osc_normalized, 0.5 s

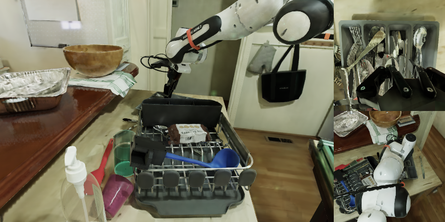R 773 -252 66, 23 2 -97, 3 -100 -1, 35. Camera 396 604 454, 36 -82 -45, -91 -42 4

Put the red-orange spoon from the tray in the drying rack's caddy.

[0.004, 0.000, 0.002, 0.000, 0.000, 0.000, 0.16]
